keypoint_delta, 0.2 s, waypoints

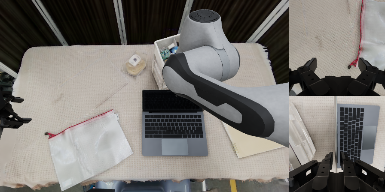R 137 630 246, 0 98 -19, 0 -19 -98, 17. L -460 640 170, 29 94 18, 53 0 -85, 85. Camera 831, 0 94 34, 100 0 0

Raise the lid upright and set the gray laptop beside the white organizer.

R501501497502503515502498487 L500500500502500496498500503
